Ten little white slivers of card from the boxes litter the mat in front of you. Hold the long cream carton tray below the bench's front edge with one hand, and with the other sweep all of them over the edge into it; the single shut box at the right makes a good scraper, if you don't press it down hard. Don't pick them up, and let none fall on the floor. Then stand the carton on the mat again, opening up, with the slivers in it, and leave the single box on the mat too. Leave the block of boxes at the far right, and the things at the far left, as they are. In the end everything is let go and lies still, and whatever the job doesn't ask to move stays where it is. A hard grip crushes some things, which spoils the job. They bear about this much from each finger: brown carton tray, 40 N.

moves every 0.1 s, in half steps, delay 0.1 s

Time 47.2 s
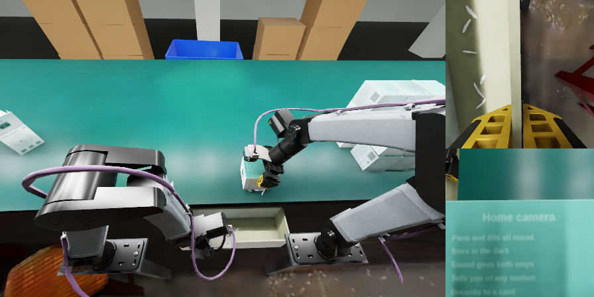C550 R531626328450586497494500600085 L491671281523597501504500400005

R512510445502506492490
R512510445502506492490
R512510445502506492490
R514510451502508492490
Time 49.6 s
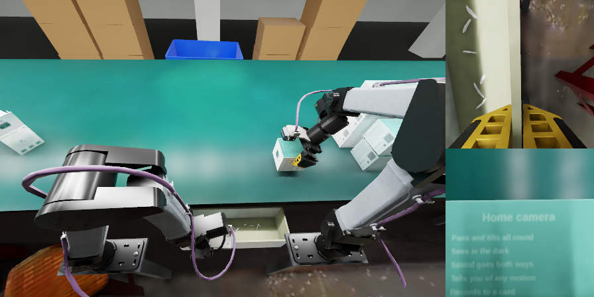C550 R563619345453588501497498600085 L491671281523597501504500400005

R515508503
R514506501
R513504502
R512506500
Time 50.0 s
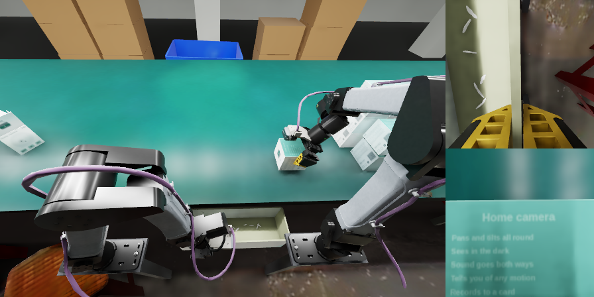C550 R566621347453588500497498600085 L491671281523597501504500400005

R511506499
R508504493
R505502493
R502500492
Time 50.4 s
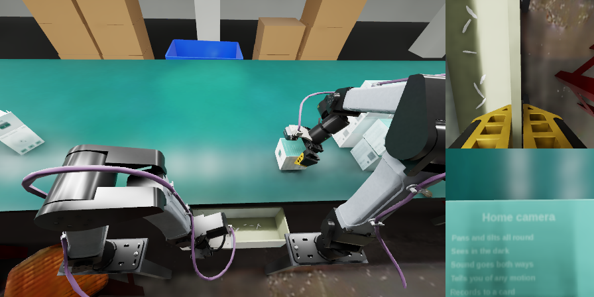C550 R567622348453588500497498600086 L491671281523597501504500400005

R502500492
R501500490
R501500490
R501500490
R501500490
R501500493
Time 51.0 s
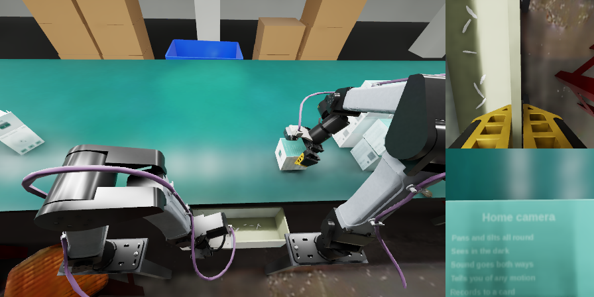C550 R567622348452588500497499600086 L491671281523597501504500400005

R502500495
hold
hold
hold
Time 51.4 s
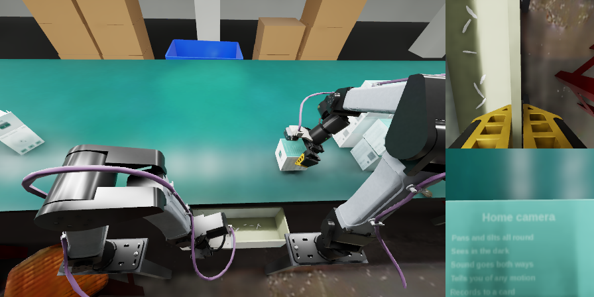C550 R567622347452588499497500600086 L491671281523597501504500400005

hold
R502508499 L495500471500490500500
R503518501 L490500441500480500500
R503520501 L488500442500478500500
R503522501499500498490 L490496437502472499500
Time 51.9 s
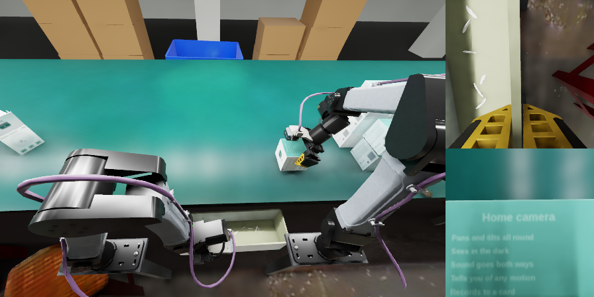C550 R567622347452588498497500600086 L490671275522598500506499400005

R503526501 L497492442504462495500
R503528501 L496490431506456494500
R503526501 L497490446505464493500
R504522502 L495488450505460493500
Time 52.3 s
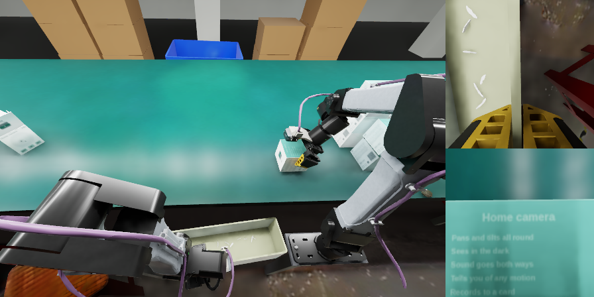C550 R567623347452588497497501600086 L487672262520598502516499401005

R505520504 L493488451505456493500
R505518504 L489488435506454494500
R505520504 L494488448504462495500
R502518503502500496514 L498476453505458497500
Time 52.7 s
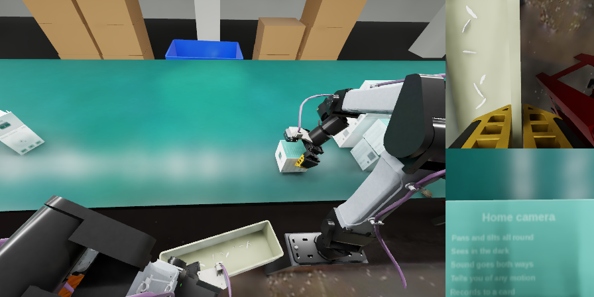C550 R567624347452588497497501600086 L485672251521598505529498404005

R502516503502498496508 L500468452507456496500
R502510503502500496507 L493460439510456497500
R501506502 L492462454508466498500
R502506499 L495446471508464498500
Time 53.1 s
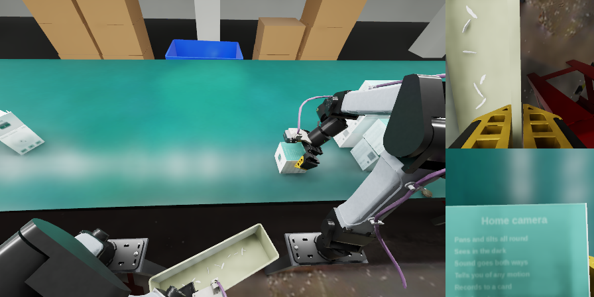C550 R567625347453588498497500600092 L485669239521598507543497410005

L495430482511464499500
L493414476512466500500
L494428481511476499500
L494424497512480500500
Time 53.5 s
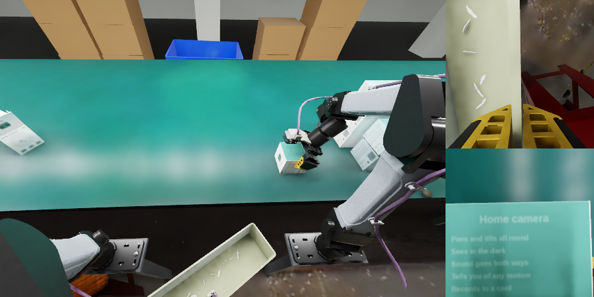C550 R568626347453588499497500600092 L486660231520598508555495416005

L488420516515484503500
L490404515515486503500
L495416512513490499500
R497488499 L495412512512492500500
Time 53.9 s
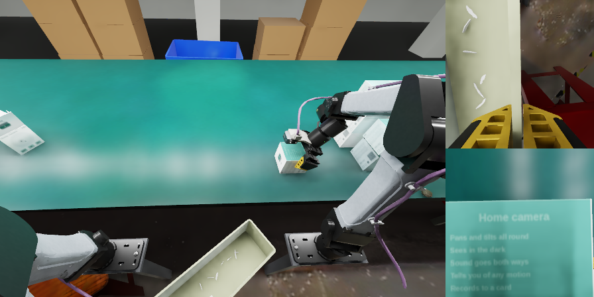C550 R568626347454589499497500600092 L486650229519598509561495421005

R497476499 L489412518515492503500
R499464498 L489400518515494503500
R500460500 L493412516512494500500
R500450500 L491410517512496500500
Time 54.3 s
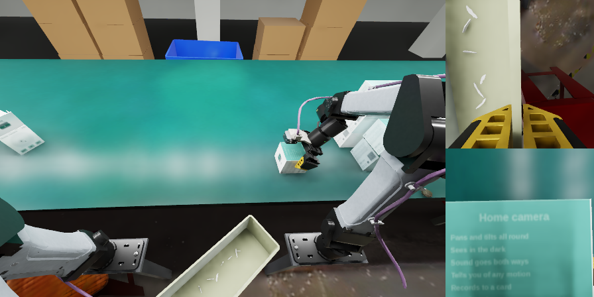C550 R568625347454589498497500600092 L487638227519598510563496422005

R499442498 L488410520515494503500
R499434498 L490398519515494503500
R499440498 L491412517512496500500
R497422499 L489394534512494500500
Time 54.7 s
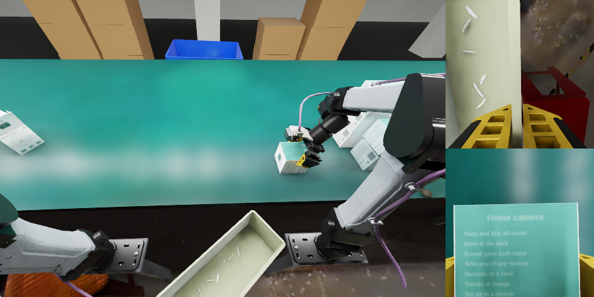C550 R568622347454589497496501600092 L489627226519598510565496424005

R496406498 L486376549514492501500
R498398497 L487390574513492502500
R498398492 L487414599512492500500
R495404487 L477450621516496505500
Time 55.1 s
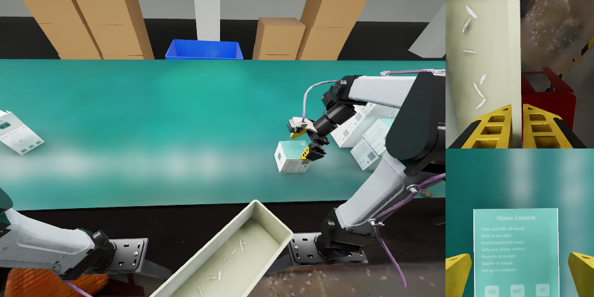C550 R569613349454589499496500600092 L490612229520597510567493426005

R494426481 L475472594516502507500
R494448478 L472488589517506509500
R494462478 L474496593514506508500
R494466481 L478496607513506507500
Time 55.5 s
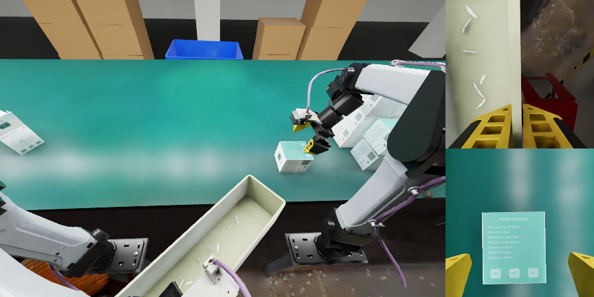C550 R569606349454589499496500600092 L490608242519597512570495429005

R494466485 L479492585511506503500
R495466487 L482490577508510502500
R497470490 L484494578508510502500
R496480493 L487496595505508502500
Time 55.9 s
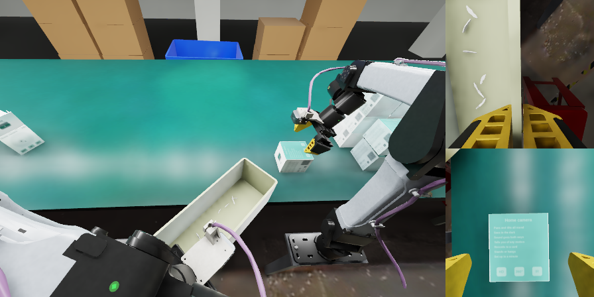C550 R568604348454589498496500600092 L489608256517597515572498430005

R495492496 L491494574504508500500
L493494566503510498500
L496492566503512498500
R499502503 L497494580501510497500
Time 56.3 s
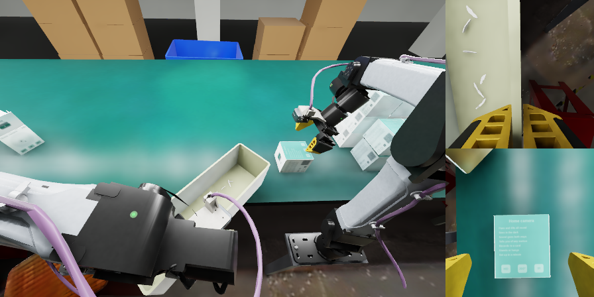C550 R568602347454589498497500600092 L487608269515597517573501431005

R499502503 L496494566502508499500
R499502503 L498494561502512496500
R498502504 L500494564502512496500
R498502504 L500494578500510496500
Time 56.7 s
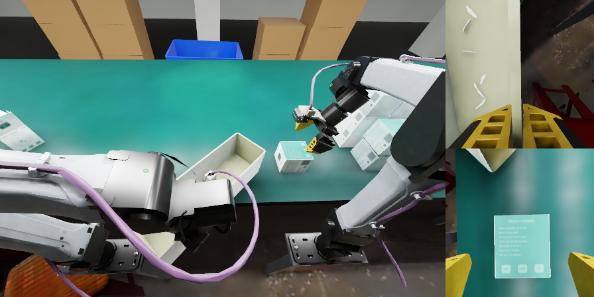C550 R568602347454589498497500600092 L487608281514598517574501432005

L500494564502508496500
L505494562502512496500
L510494566502512496500
L512494583502510496500
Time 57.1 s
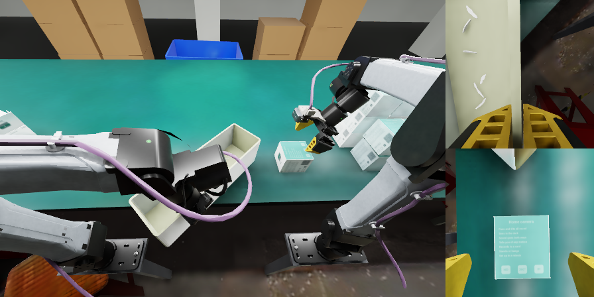C550 R568602347454589498497500600092 L485608293514598517574501433005

L516492569502508496500
L522486568502510492500
L524484571504512491500
L522484588504510491500
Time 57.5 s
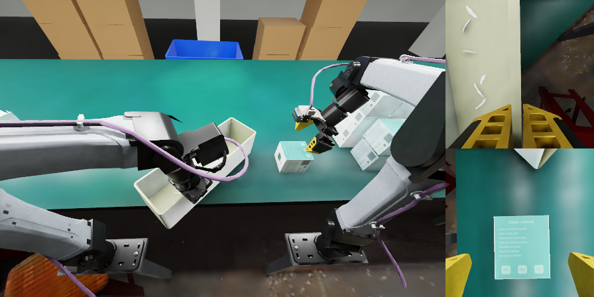C550 R568602347454589498497500600092 L484609304512598516575502434005

L521486573505508493500
L522486572505510493500
L522488575503510494500
L523488586502508492500
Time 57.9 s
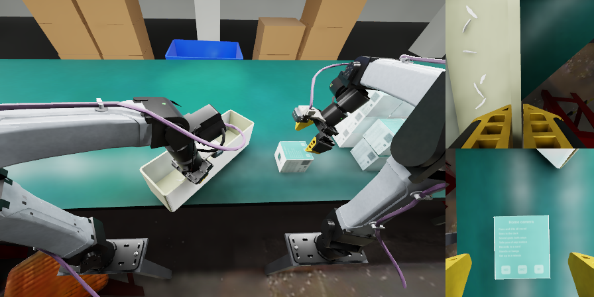C550 R568602347454589498497500600092 L484609316512598516575502434005

L518488573505506493500
L518502556505508493500
L520512544505510493500
L522518543504508491500
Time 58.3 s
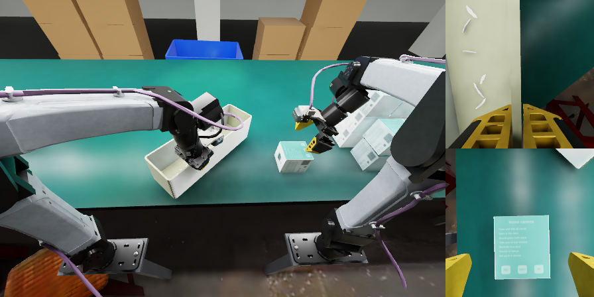C550 R568602347454589498497500600092 L484611326511598516575502434005

L520516544504506491500
L520508535504506491500
L521508525505506493500
L521508516505506493500
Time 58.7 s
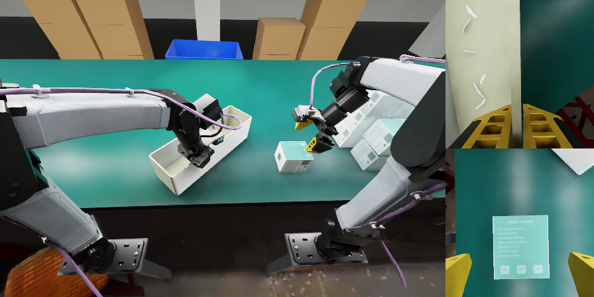C550 R568602347454589499497500600092 L484615331512598516575502434005

L520510514505504493500
L516516512503504494500
L511522507502504495500
L507526505
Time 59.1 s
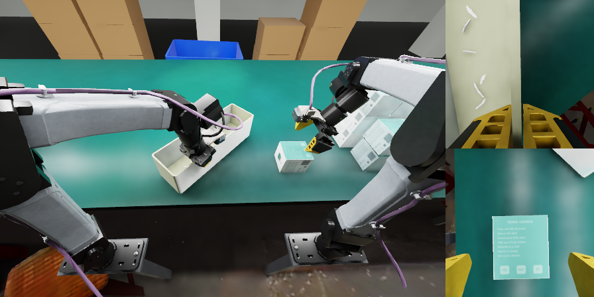C550 R568602347454589499497500600092 L485616332514597518575501433005

L507522505
L510514506
L510508506
L509508504
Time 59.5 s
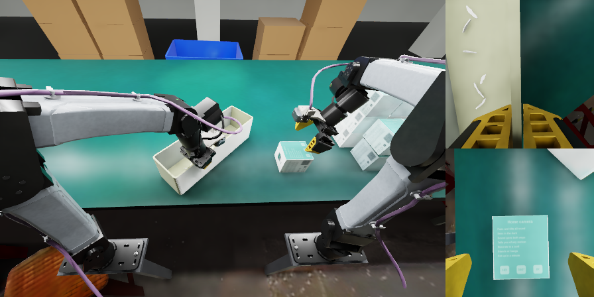C550 R568602347454589499497500600092 L485618332514597518574501433005

L508508502
L508508502
L505506502
L504504502
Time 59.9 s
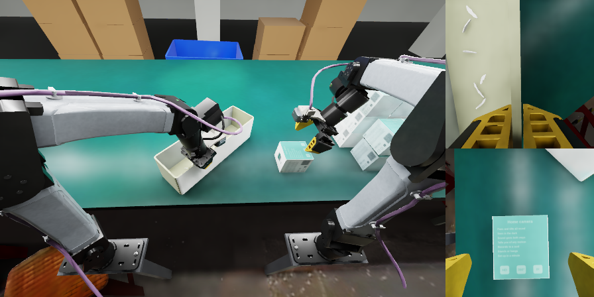C550 R568602347454589499497500600092 L486618333515597518574501433005

hold
hold
hold
hold
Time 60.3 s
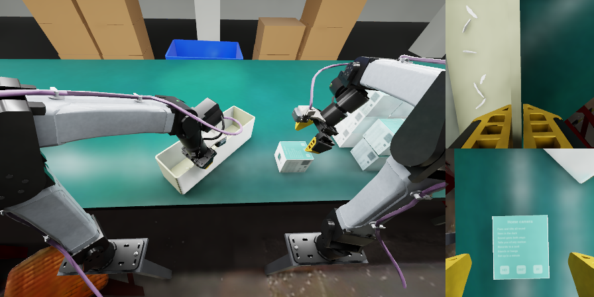C550 R568602347454589499497500600092 L486619333516597518573500432005

L500500500499500503536
L500500500501500502536
L499500498499500503520
hold
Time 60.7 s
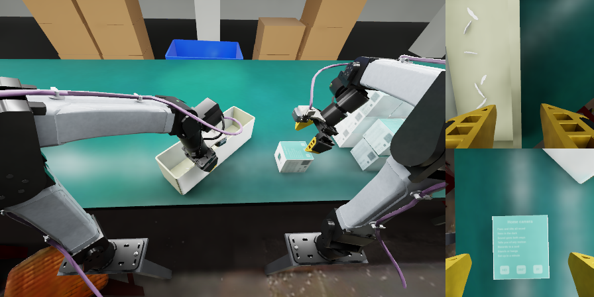C550 R568602347454589499497500600092 L487619333516597518573500432040

hold
hold
L497472499
L497444499
L498406501
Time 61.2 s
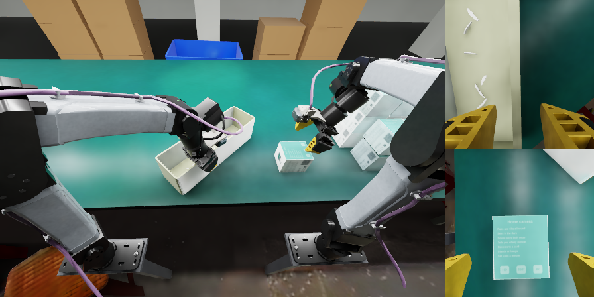C550 R568602347454589499497500600092 L487618333516597518573500432040

L495382498500500500500
L485370502505500497519
L475368505508500493519
L467370514514500488532
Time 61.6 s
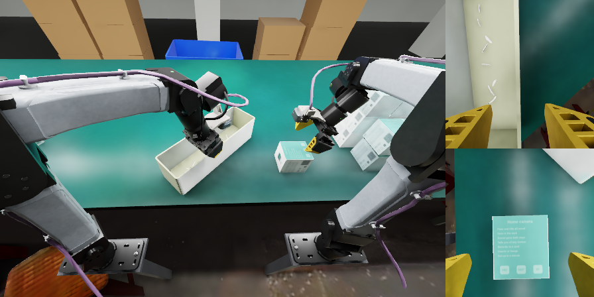C550 R568602347454589499497500600092 L490601337520596521573500432053

L466364521518500483522
L472374520520500482524
L481386515519502480514
L488424500511504487508
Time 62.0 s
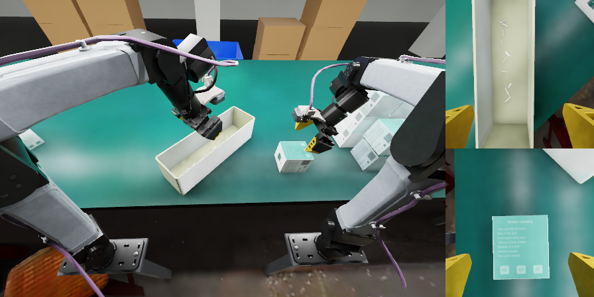C550 R568602347454589499497500600092 L486584343525592530575502433089

L490452490504504491500
L493468483502504495500
L494470485502504495500
L495468487503502494500
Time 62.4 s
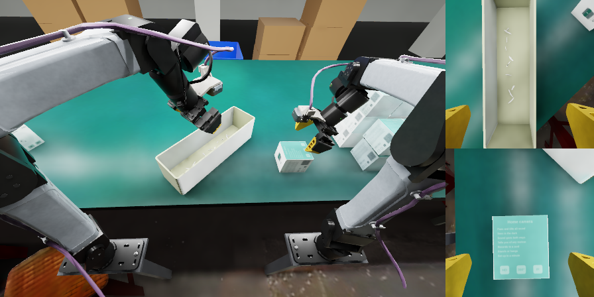C550 R568602347454589499497500600092 L485580344527591532574502433093

L496468489504502491500
L497472490505502493500
L496478493503502494500
L498490497
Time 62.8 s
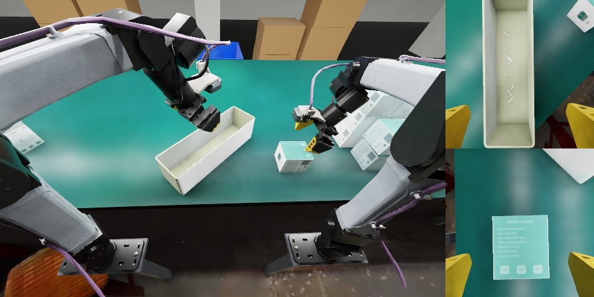C550 R568602347454589499497500600092 L485577342530590533573501432093

hold
L501504502
L501504502
L502504503
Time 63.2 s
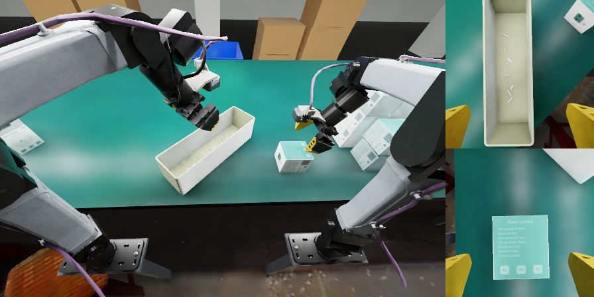C550 R568602347454589499497500600092 L485576342531589533573500432093

L501504502
L501504502
L501504502
L501504502
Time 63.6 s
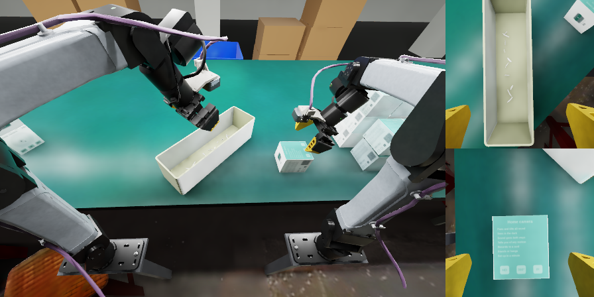C550 R568602347454589499497500600092 L485576342531589533573500432093

L501504502
L501504502
hold
L501504502
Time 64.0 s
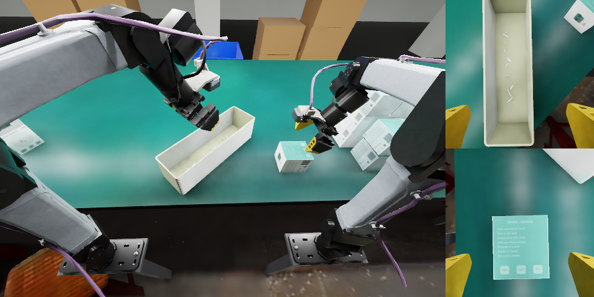C550 R568602347454589499497500600092 L485576342531589533573500432093

L501504502
L501504502
hold
hold
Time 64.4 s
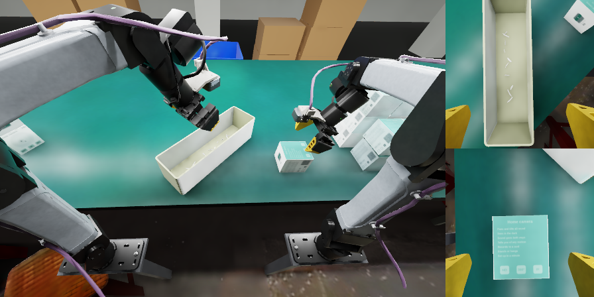C550 R568602347454589499497500600092 L485576342531589533573500432093

done
